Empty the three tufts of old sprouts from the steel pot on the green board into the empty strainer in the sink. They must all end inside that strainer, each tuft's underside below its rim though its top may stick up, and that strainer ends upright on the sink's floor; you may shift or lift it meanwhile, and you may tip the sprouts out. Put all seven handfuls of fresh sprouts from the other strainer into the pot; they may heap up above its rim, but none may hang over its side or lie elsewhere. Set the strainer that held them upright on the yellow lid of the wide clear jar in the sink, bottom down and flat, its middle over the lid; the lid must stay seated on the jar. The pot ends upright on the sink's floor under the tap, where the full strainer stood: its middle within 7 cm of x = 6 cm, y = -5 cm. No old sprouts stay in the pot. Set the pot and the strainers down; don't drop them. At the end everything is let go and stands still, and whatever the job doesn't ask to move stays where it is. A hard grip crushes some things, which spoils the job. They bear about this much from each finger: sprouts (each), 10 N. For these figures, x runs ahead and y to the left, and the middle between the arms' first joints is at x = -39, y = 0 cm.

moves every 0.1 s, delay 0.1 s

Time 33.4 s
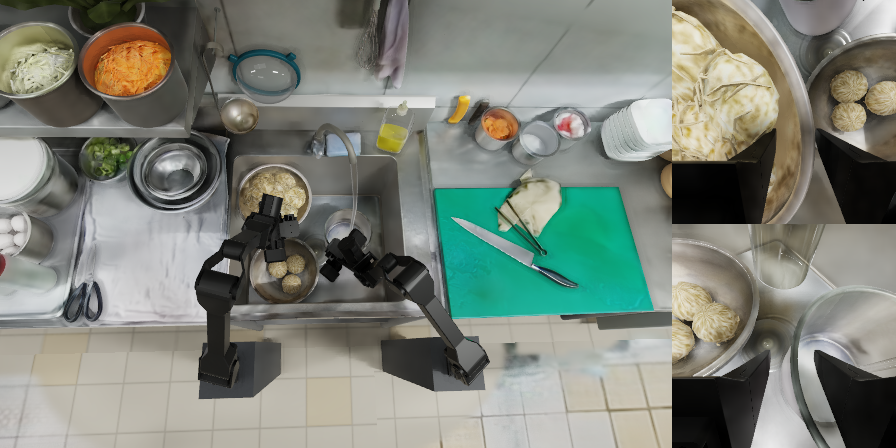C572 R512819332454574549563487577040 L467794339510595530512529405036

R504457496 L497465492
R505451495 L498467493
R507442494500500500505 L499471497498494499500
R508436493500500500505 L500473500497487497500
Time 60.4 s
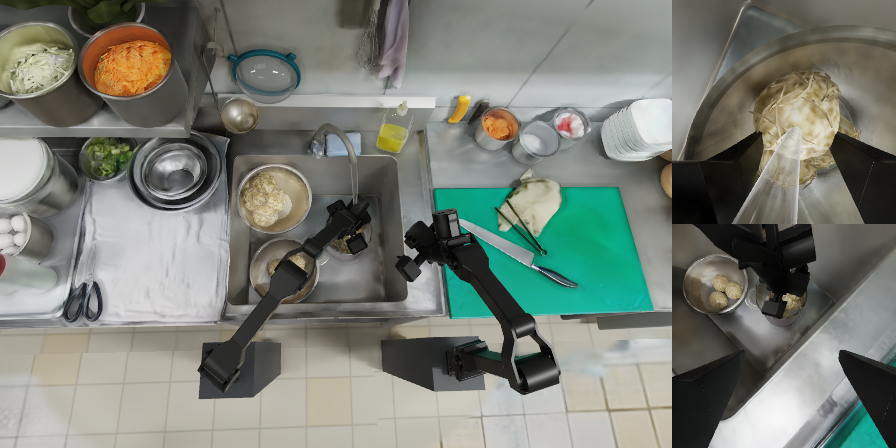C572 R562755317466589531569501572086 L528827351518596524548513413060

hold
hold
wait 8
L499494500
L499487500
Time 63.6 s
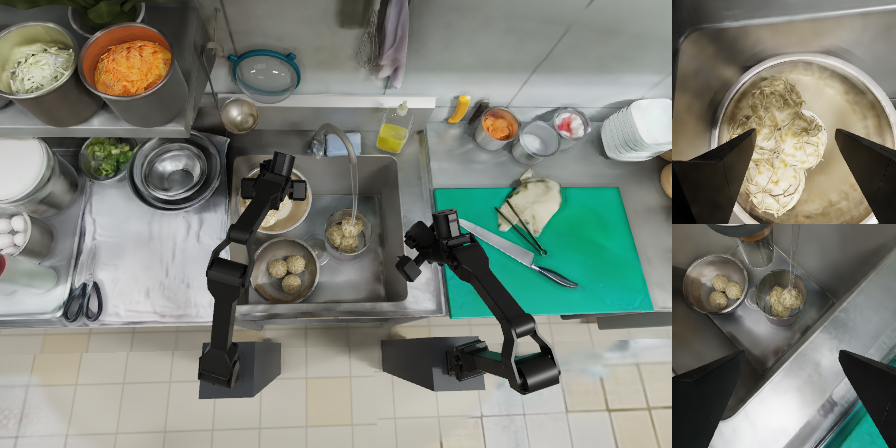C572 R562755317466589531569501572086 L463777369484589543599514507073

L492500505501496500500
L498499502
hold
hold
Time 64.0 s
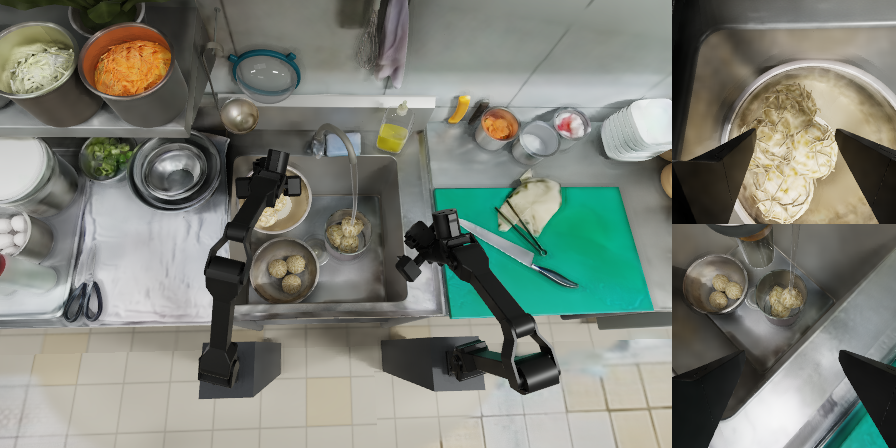C572 R562755317466589531569501572086 L460777370482589542598514512073

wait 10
L499506502
L498510506
L497519510
L496523513
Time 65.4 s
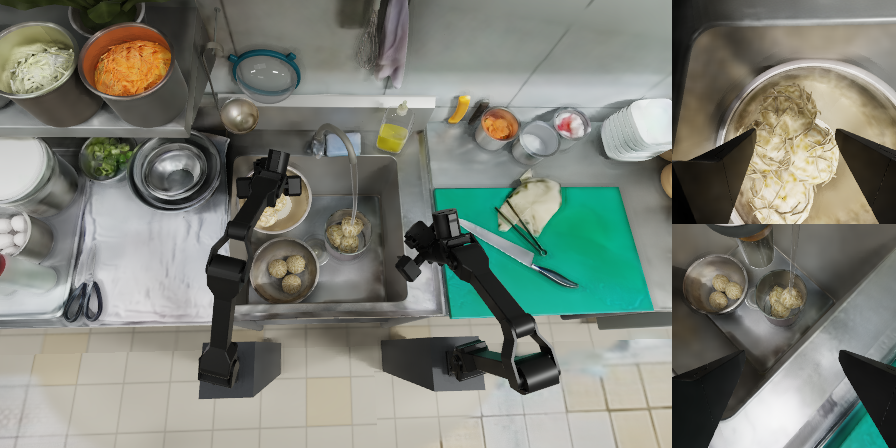C572 R562755317466589531569501572086 L459780372482589543598514512073

L495524512
L496523512
L496521512500500500495
L497521512500500500495
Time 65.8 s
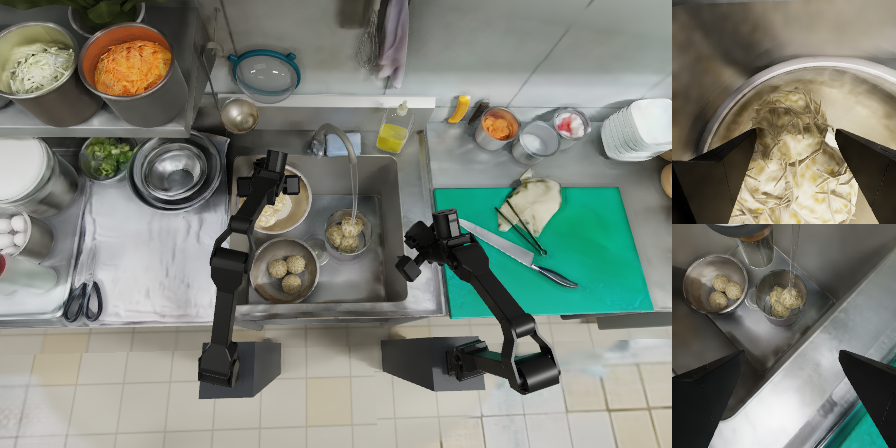C572 R562755317466589531569501572086 L458789376482589542598514512071

L496516509500500500495
L498513506500500500495
L499507503500500500495
L500502501500500499495
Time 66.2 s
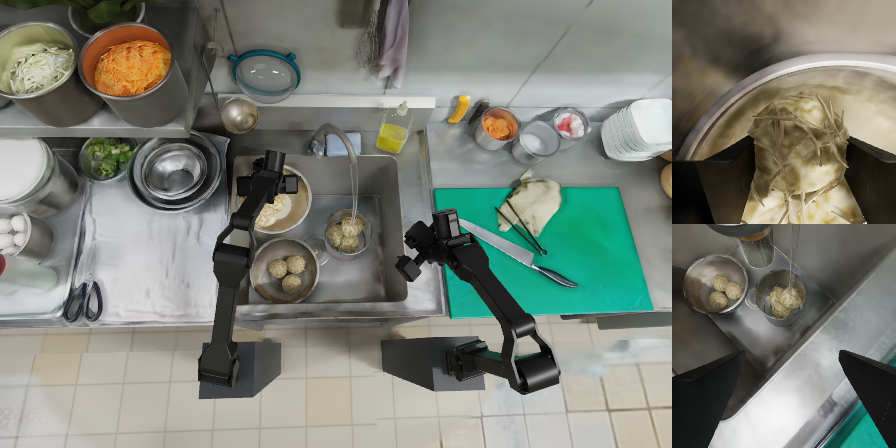C572 R562755317466589531569501572086 L456796379482589542598514513060

L500501500500500499495
L500501500500501500495
L500500500500501500495
L501499500500500500495
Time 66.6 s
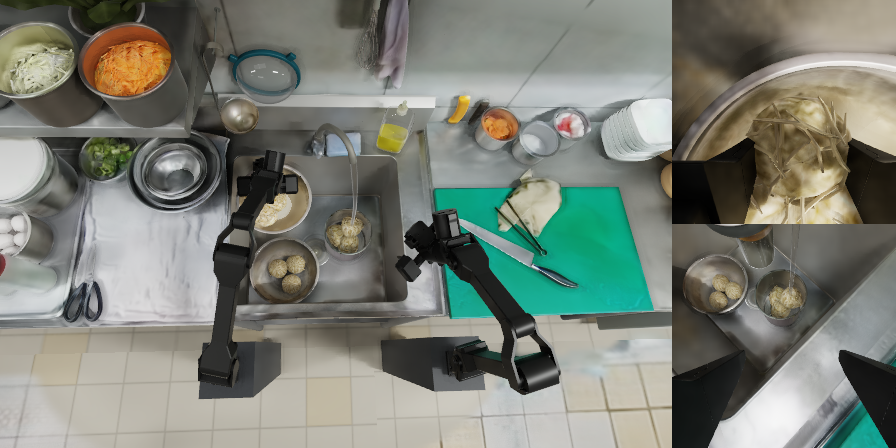C572 R562755317466589531569501572086 L456796380482589543598514512054

L500500500500500500495
L500500500500500500495
L500494497500500500495
L502486495500500500509
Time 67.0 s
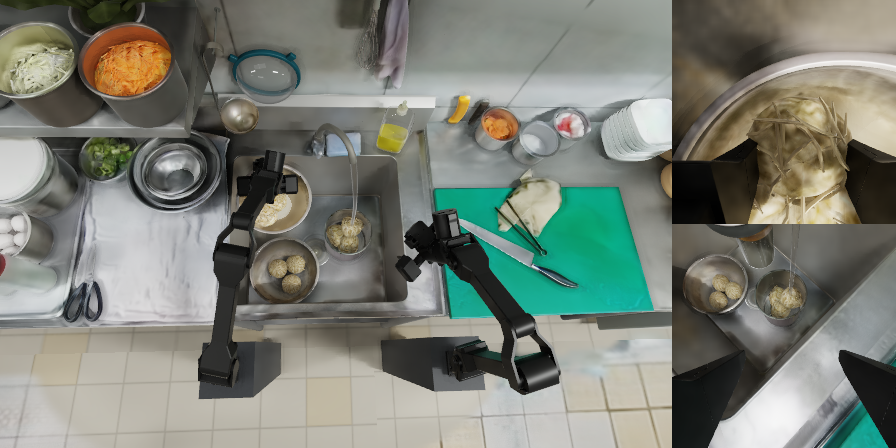C572 R562755317466589531569501572086 L456796379482589543598514512051

L503472493
L504463492
L502458493
L501455495
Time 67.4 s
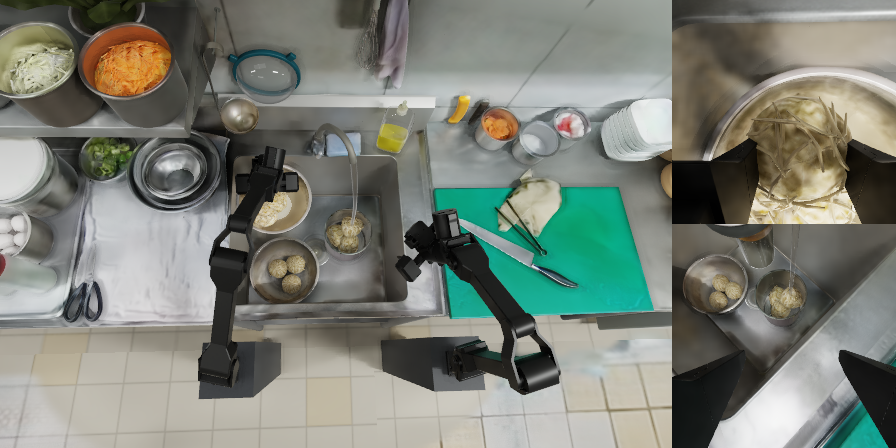C572 R562755317466589531569501572086 L457785377482589542598514512051

L499462497
L501470499
L500486499
L500495500
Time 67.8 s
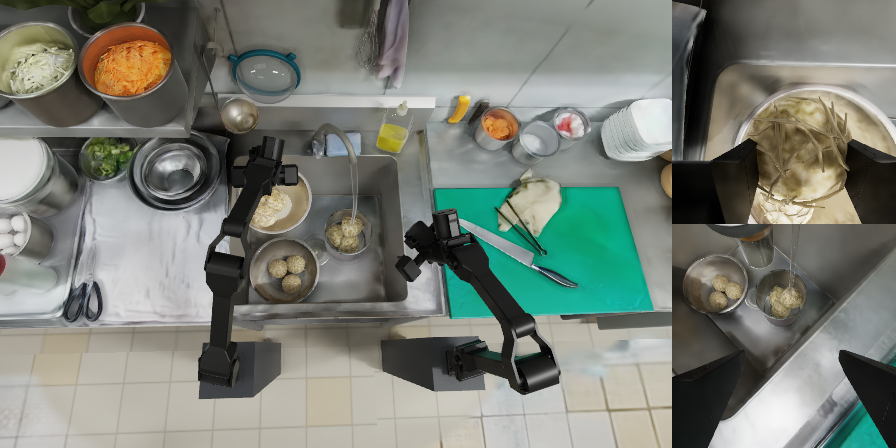C572 R562755317466589531569501572086 L458771376482589542598514512051

hold
hold
hold
hold
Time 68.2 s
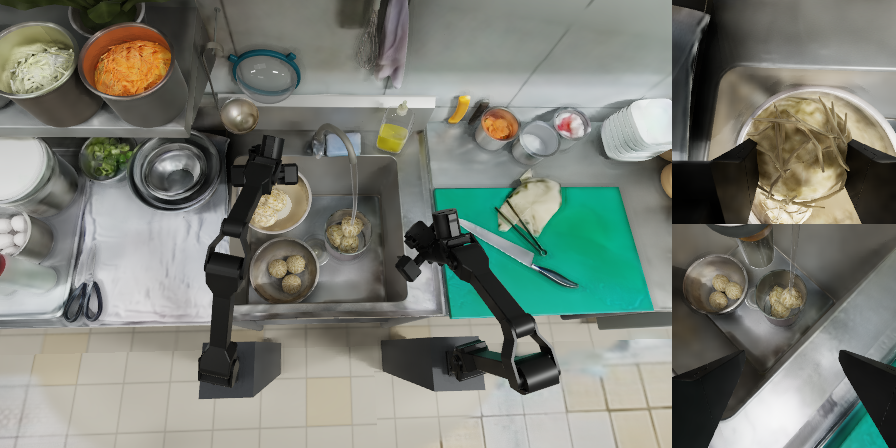C572 R562755317466589531569501572086 L458770376482589542598514512051

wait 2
L507500496
L515501492
L527500486499502499500
L535500482
L546500476500503499500
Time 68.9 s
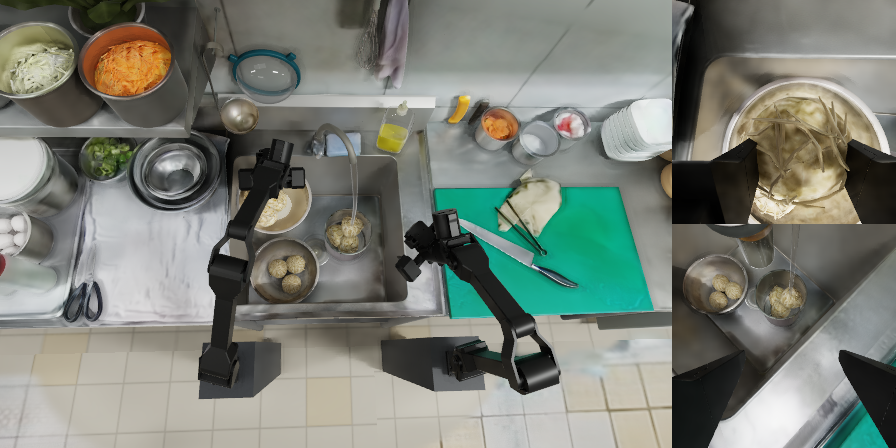C572 R562755317466589531569501572086 L465770373483589542599514511051

L554500472500503499500
L557499470499504499500
L559499470499504499500
L558505470499503499500
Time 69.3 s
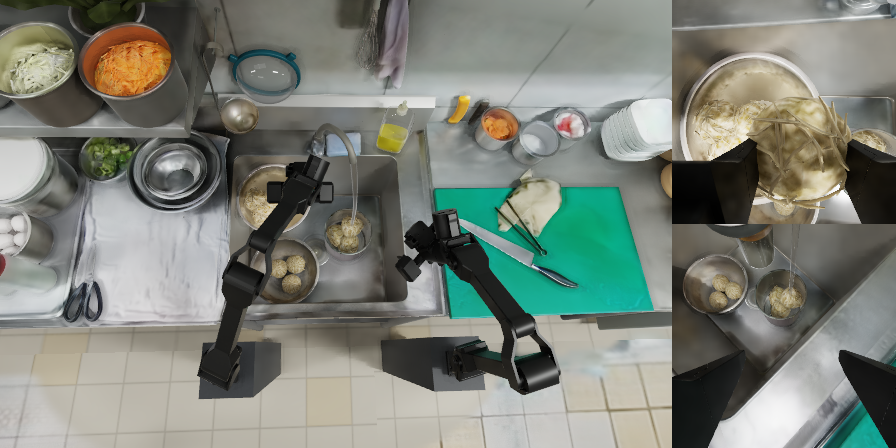C572 R562755317466589531569501572086 L487770362486589543599513506051

L557511471499503498500
L552527473499503498500
L546539477
L540548480500502500500
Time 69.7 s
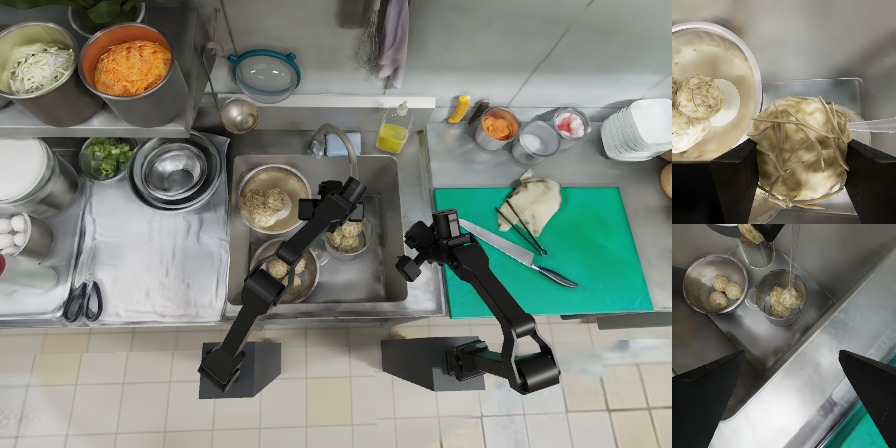C572 R562755317466589531569501572086 L508777351490590542599511501051

L539550481500502499500
L532550485
L525551489499501499500
L514549495
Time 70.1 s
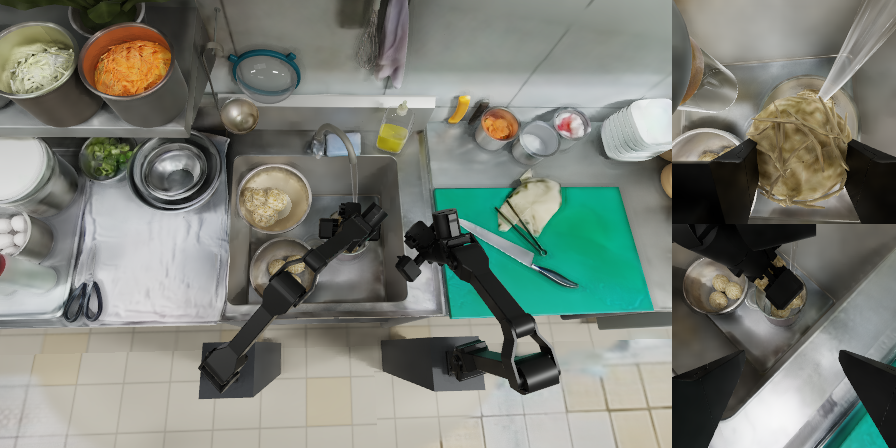C572 R562755317466589531569501572086 L522797343491590543599510499051

L505549499
L502543501
L502538501
L501527501
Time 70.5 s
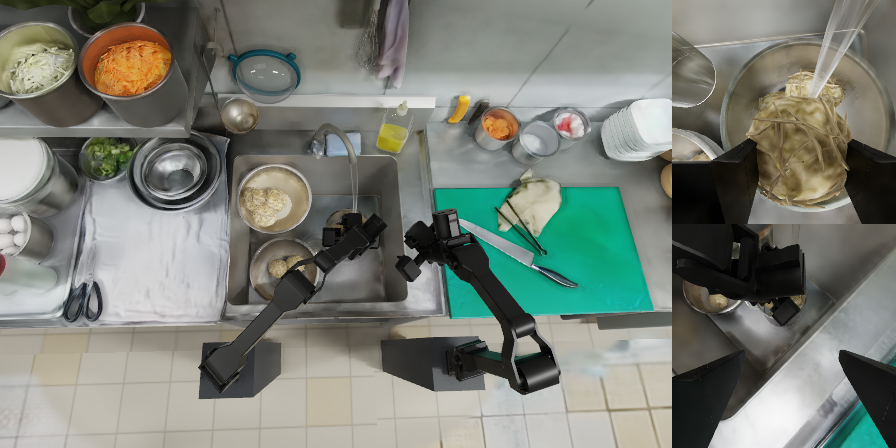C572 R562755317466589531569501572086 L524816342491590542599510499051

L500520501
L500509501501500500514
L501502500501500500509
hold
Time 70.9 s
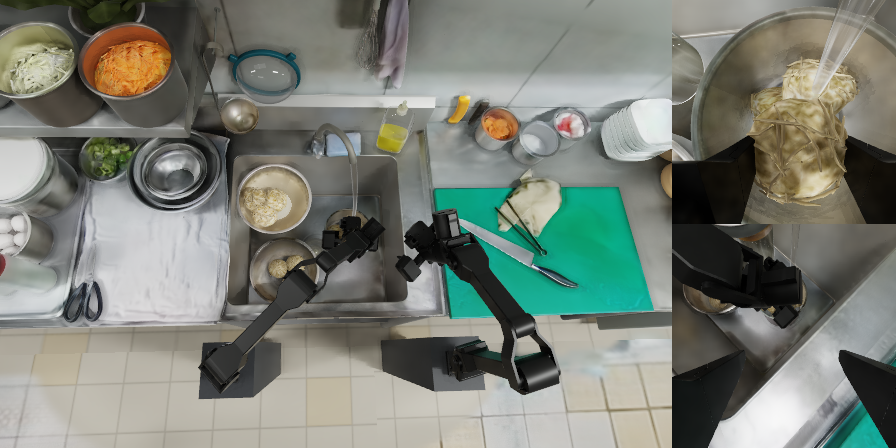C572 R562755317466589531569501572086 L524823342491590543599510499061

hold
hold
hold
hold
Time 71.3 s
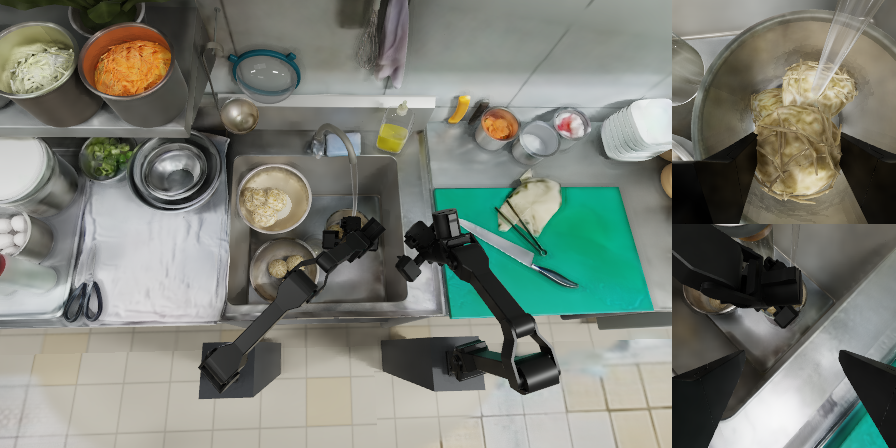C572 R562755317466589531569501572086 L524822342491590543599510499060

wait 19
L500493500500500500504
L499487499
L499473499
L499465500
L491454502499505501500
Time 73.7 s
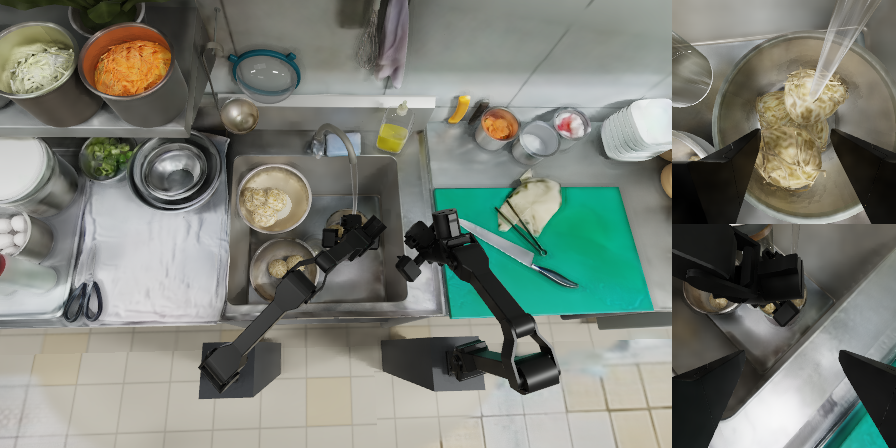C572 R562755317466589531569501572086 L524815342491590543599510499064

L483450503498510503500
L471449507497516504500
L465451508496520506500
L460454510496523506500
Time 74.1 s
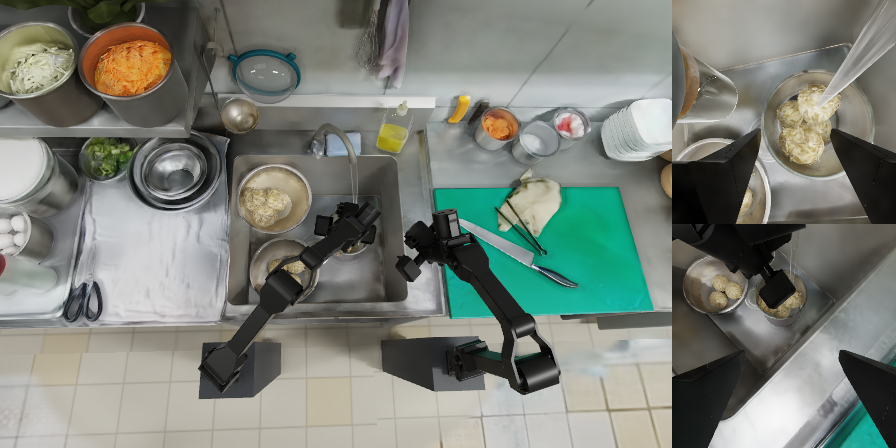C572 R562755317466589531569501572086 L517795345495591541598513483064

L459455510495524506500
L452465512494528508500
L446473514494531509500
L442487515494533509500
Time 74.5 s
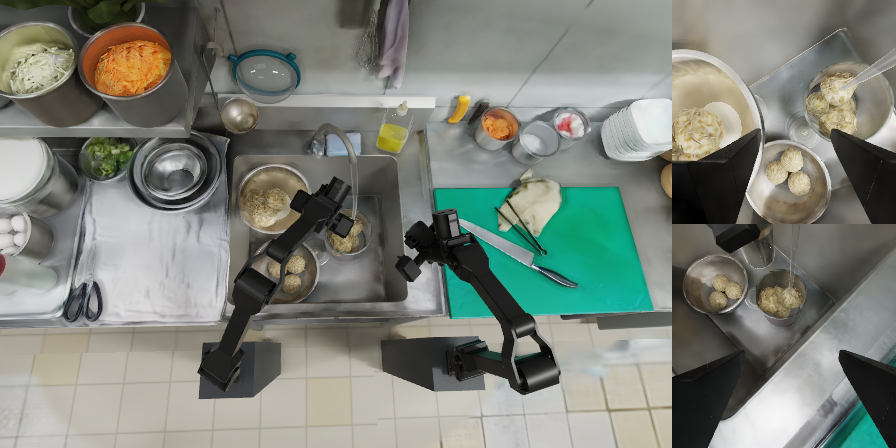C572 R562755317466589531569501572086 L499779350500594534584518449064

L440497516493535509500
L440502517493536509500
L440503517493536510500
L442503516493534509500
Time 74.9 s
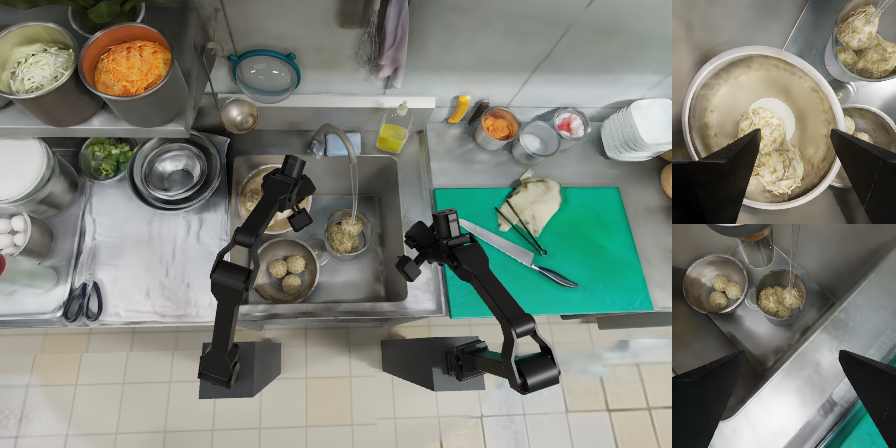C572 R562755317466589531569501572086 L475777356503598522548518414064

L444503515493533509500
L452502513494528507500
L460502511495523506500
L474502508497516505500
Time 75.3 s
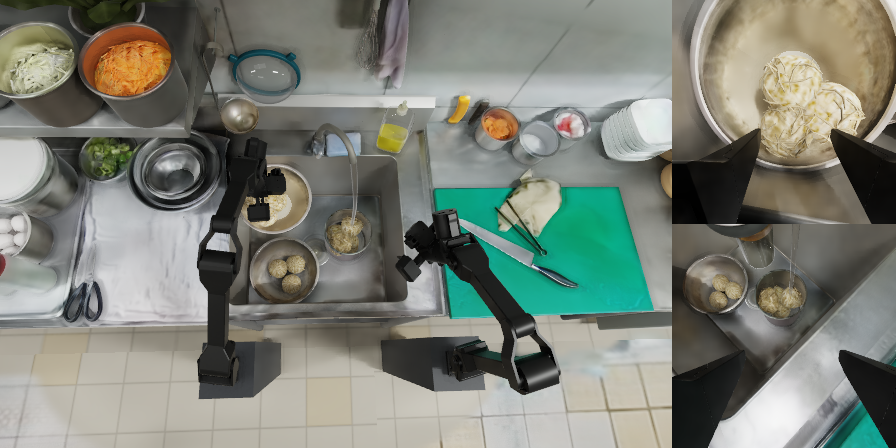C572 R562755317466589531569501572086 L454778362501599511506511401064

L482501506498512503500
L492501503499506501500
L497500501
hold
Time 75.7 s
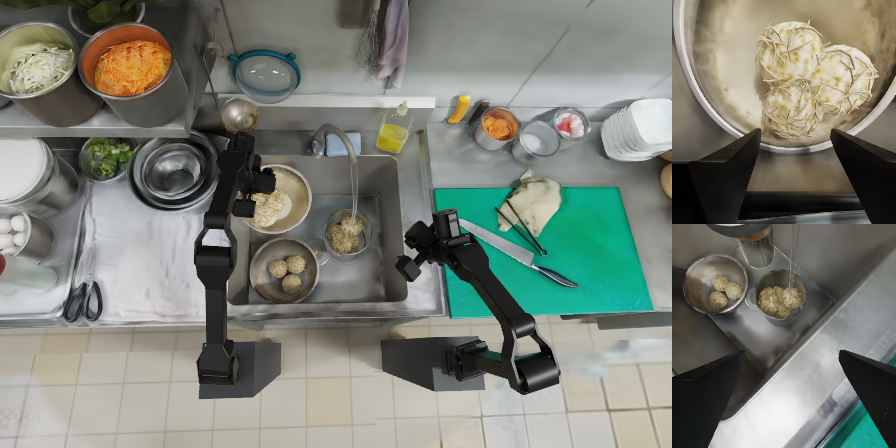C572 R562755317466589531569501572086 L447778363500600508492508401064

hold
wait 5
L503500499500502504500
L506500498500505508500
L509499497500509514500
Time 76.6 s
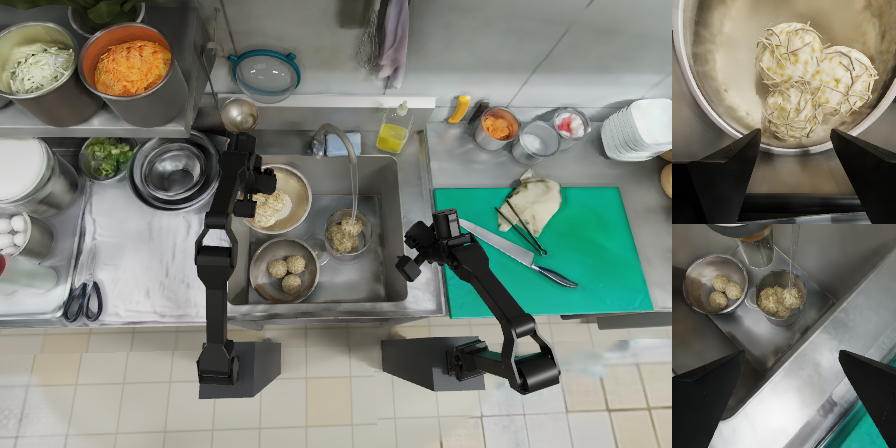C572 R562755317466589531569501572086 L448778363497600508490508401064

L510499495500511518500
L506508497500509516505
L501517500500506511505
L496525503500503505500
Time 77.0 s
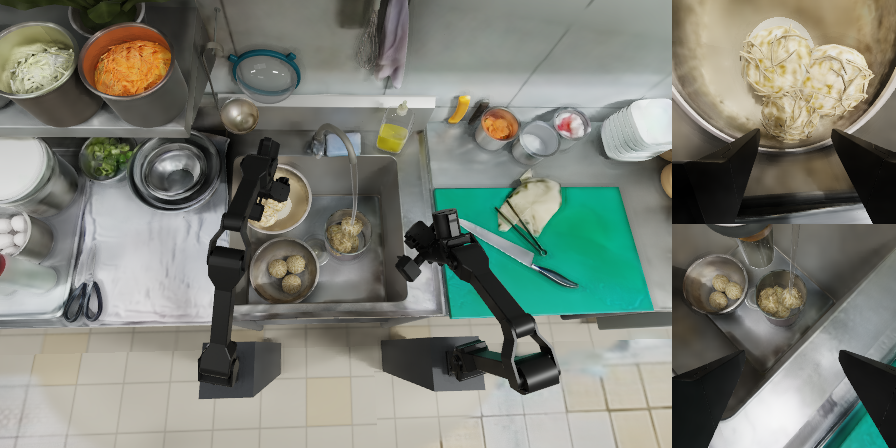C572 R562755317466589531569501572086 L452780362478597510476504403068

L494528504
L494527504
L493525504
L495521503500500500495
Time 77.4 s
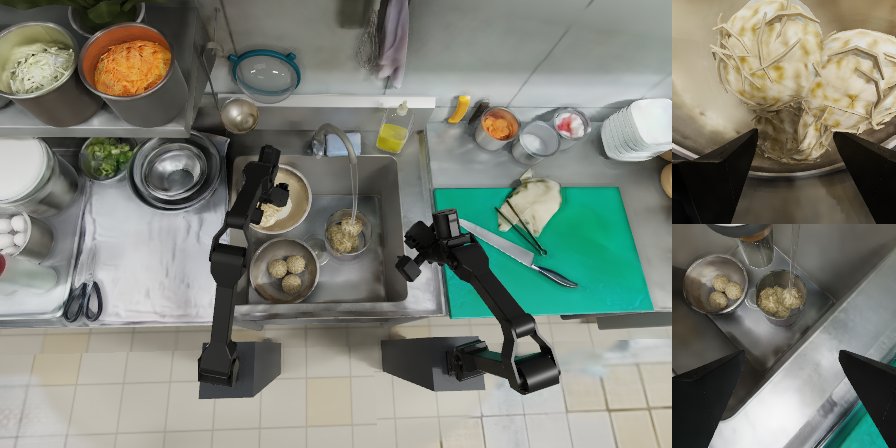C572 R562755317466589531569501572086 L449790363475596510474503403070

L496517502500500500495
L497508501500500500495
L499502501500500500495
L499499501500500500495
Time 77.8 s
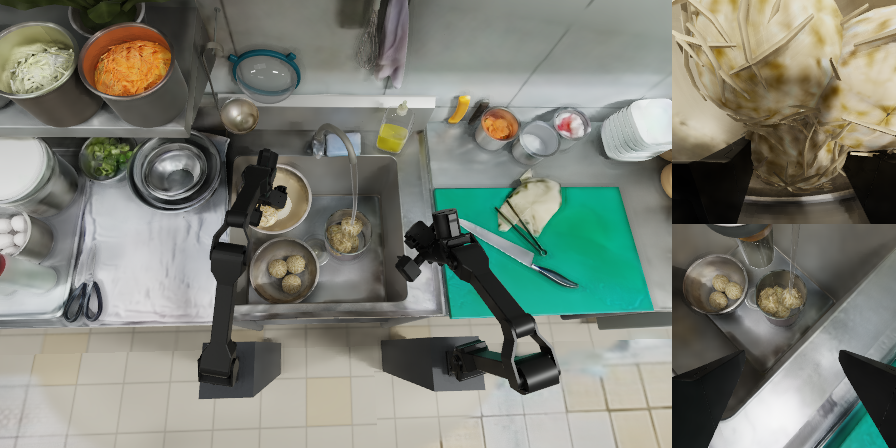C572 R562755317466589531569501572086 L448796363475596510474503403060

L500499501500500500495
L500500500500500500495
L500500500500500500495
L500500500500500500495
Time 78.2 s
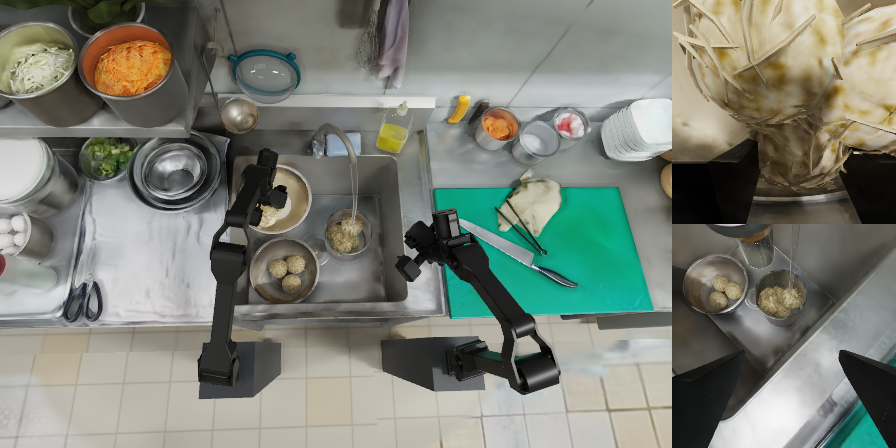C572 R562755317466589531569501572086 L448796364475596510474503403053

L499500500500500500495
L501493499500500500495
L503485499500500500495
L504471498500500500495
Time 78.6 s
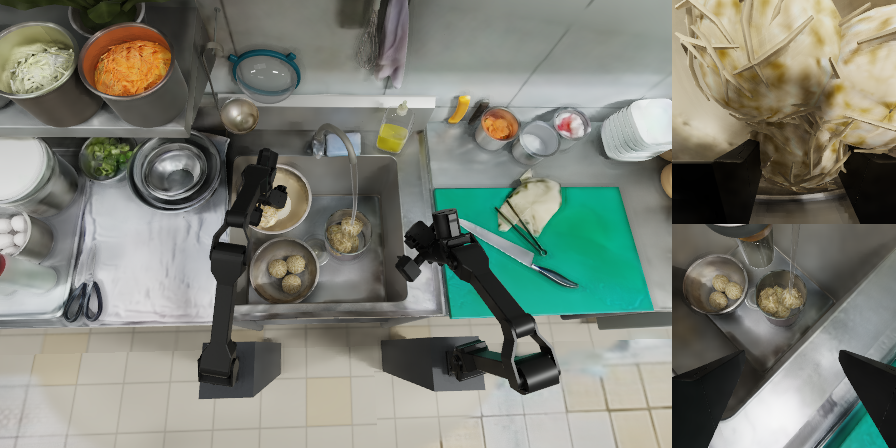C572 R562755317466589531569501572086 L448795363475596509474503403049

L504461499501500500509
L502455499
L501454499
L501463499
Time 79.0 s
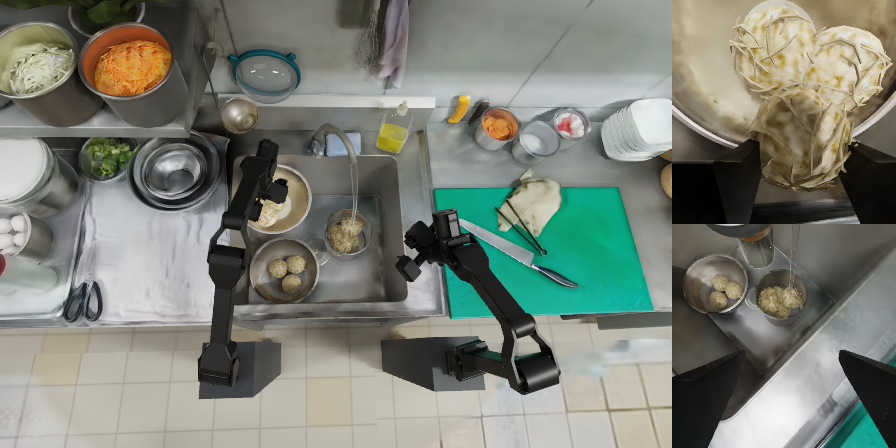C572 R562755317466589531569501572086 L449780363475596510474503404050

L501471500
L500486500
L500495500
hold
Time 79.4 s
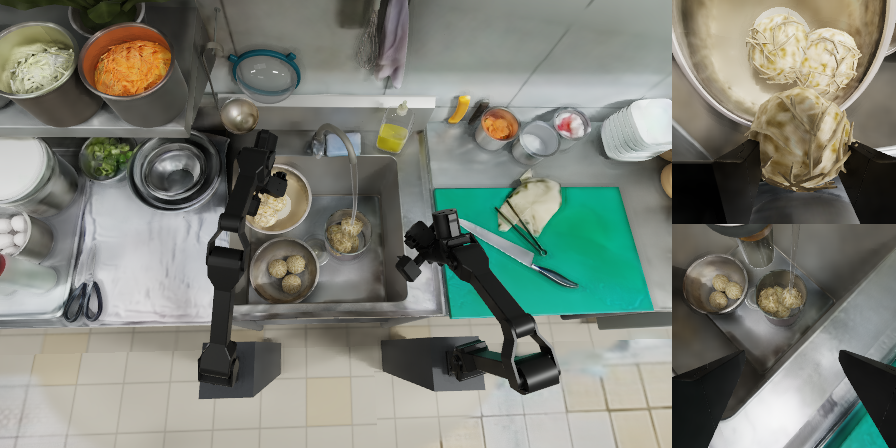C572 R562755317466589531569501572086 L450770363475596510474503403050

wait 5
L507500498500502499500
L515500496500504499500
L530499493502507498500
L540499490503509498500
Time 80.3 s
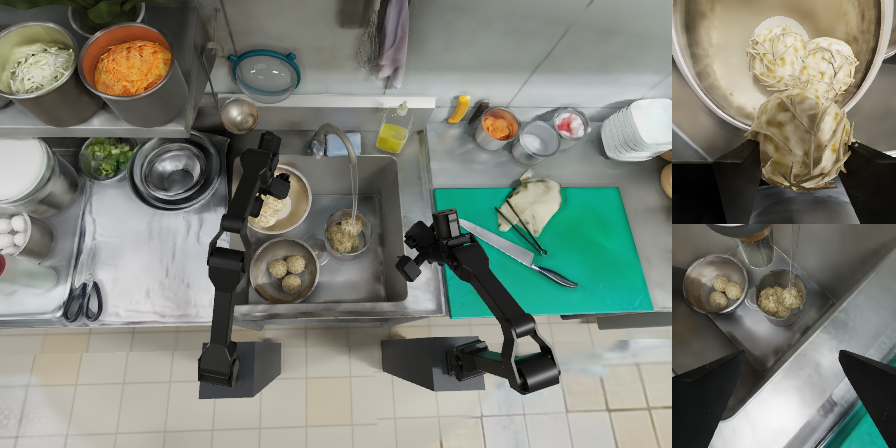C572 R562755317466589531569501572086 L453770362476596511471504404050

L553500486503511497500
L560500484503513497500
L565498483504514497500
L565498483504514497500
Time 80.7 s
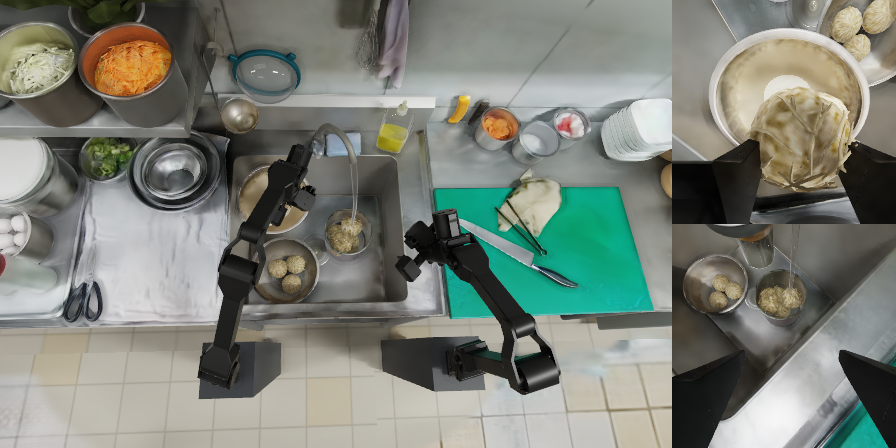C572 R562755317466589531569501572086 L474770356482597519456509411050

L564501483504514496500
L565503484504514496500
L563516488504514497500
L559526492504513497500
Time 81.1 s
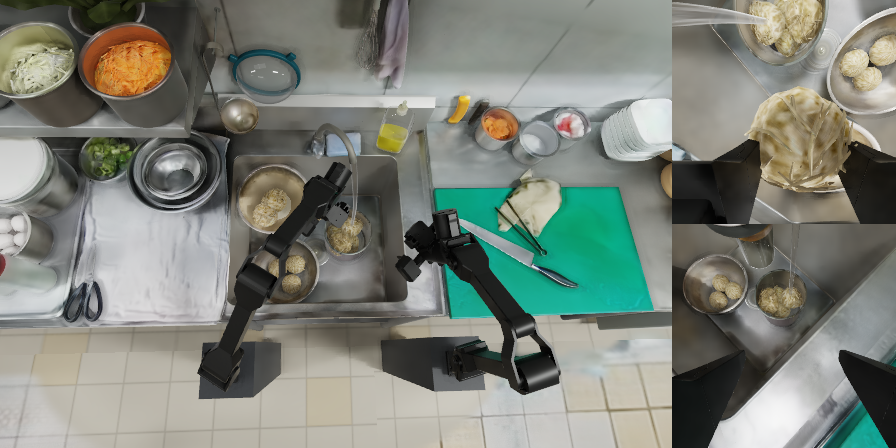C572 R562755317466589531569501572086 L500771350491596527440516422050

L554537497504512497500
L550542500503511497500
L547546501503510497500
L546546501503510497500
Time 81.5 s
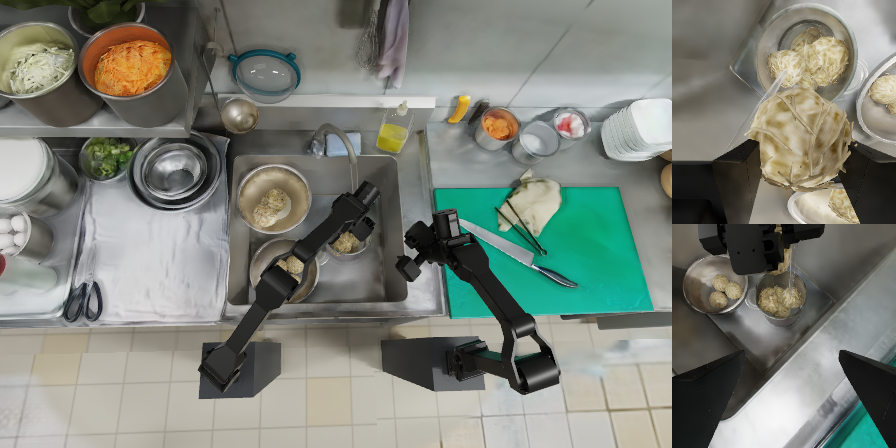C572 R562755317466589531569501572086 L521787348499595532429522433050

L533546502502507498500
L521548501501504499500
L508544502
L503539501
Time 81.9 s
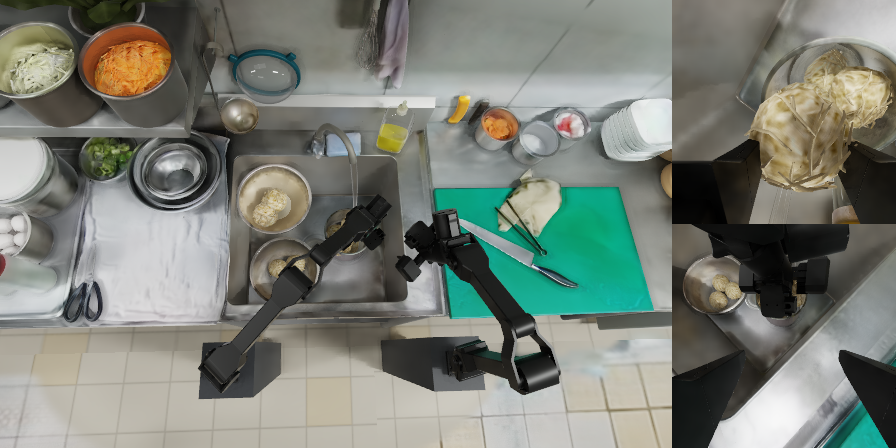C572 R562755317466589531569501572086 L532806348504594534424525440050

L501527502
L502520501
L501509501501500500514
L502501501501501499509
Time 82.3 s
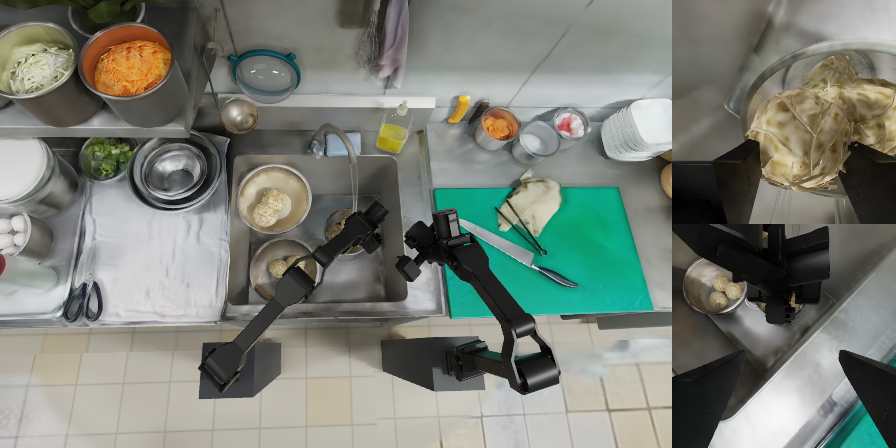C572 R562755317466589531569501572086 L532817349504594534424525440053

hold
hold
hold
hold
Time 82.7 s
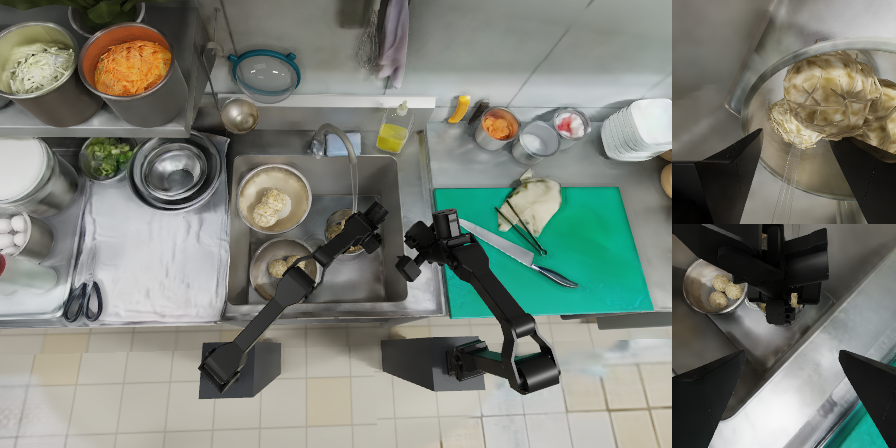C572 R562755317466589531569501572086 L533817349505594535424526441059

hold
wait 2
L500492500500500500506
L499485500500499500506
L499473499
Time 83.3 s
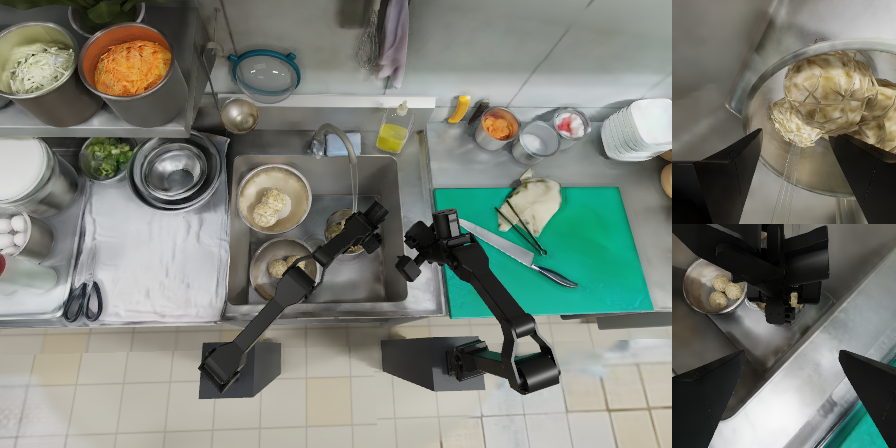C572 R562755317466589531569501572086 L533815349505594534424526441063

L498464499500498500500
L484457501499489497500
L471453504498480493500
L459456505496471491500
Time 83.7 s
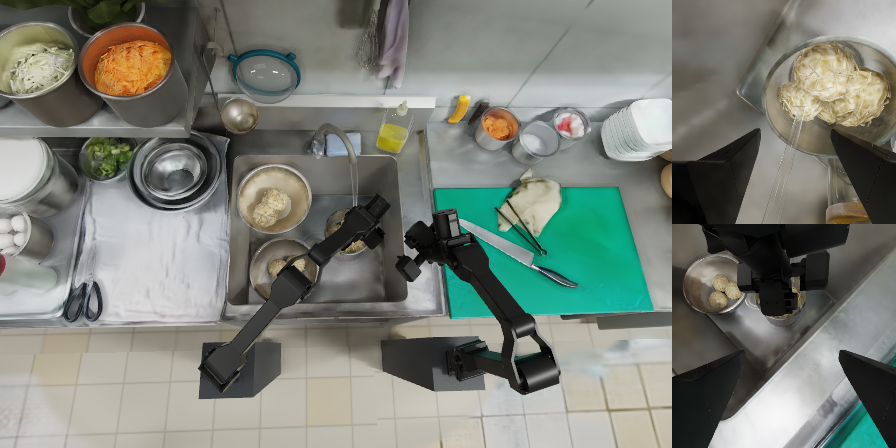C572 R562755317466589531569501572086 L529800349504594534430527434065

L454458506496468490500
L452460506496465488500
L450462506496464488500
L446472507495460487500
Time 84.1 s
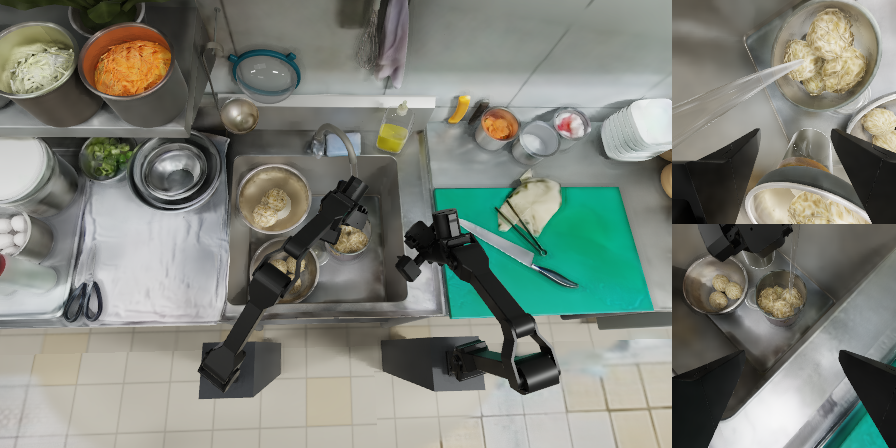C572 R562755317466589531569501572086 L511783352502595532471531409065

L443480508495457486500
L441493509496456485505
L440500509496456485505
L444505509495458486505
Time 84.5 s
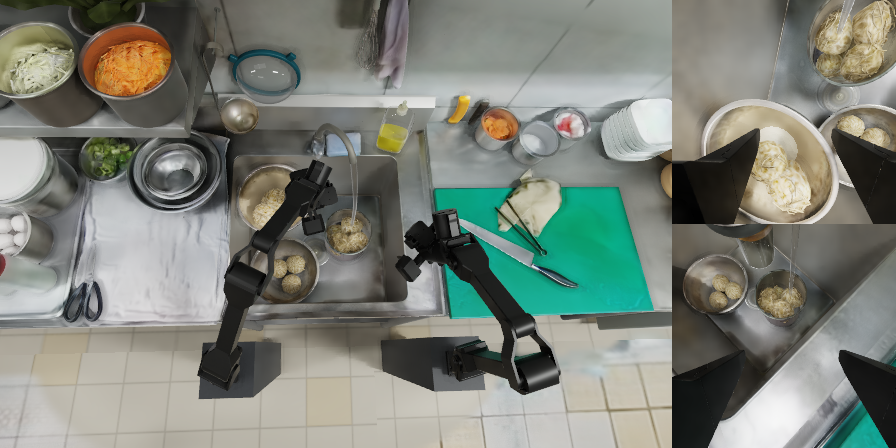C572 R562755317466589531569501572086 L489776355502596528533526409068

L448504508496461487500
L458503507497468490500
L464503505497473491500
L475502503498482494500
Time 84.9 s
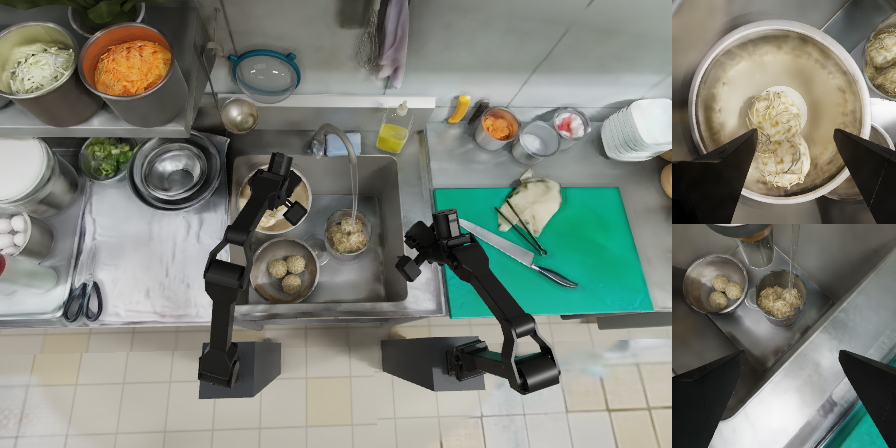C572 R562755317466589531569501572086 L469777358503597525577514438070

L484501503499487495500
L492501501499494498500
hold
hold
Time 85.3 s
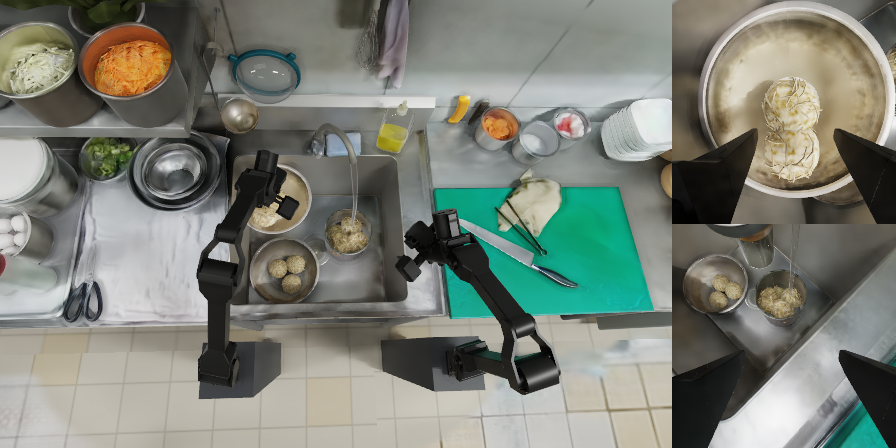C572 R562755317466589531569501572086 L463778359504597524587509451070

hold
hold
L500507503
L502515505
L502523508
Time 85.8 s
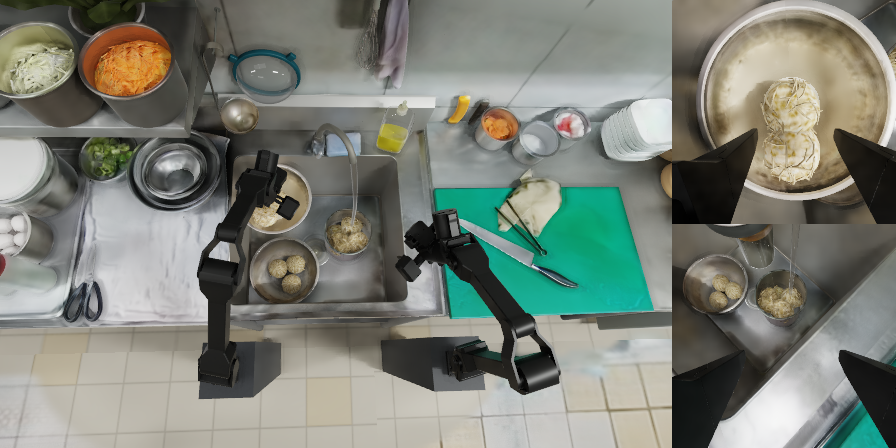C572 R562755317466589531569501572086 L463779360504597524586509451070

L503527510
L502528510501500500495
L502527509500500500495
L502522507500500500495
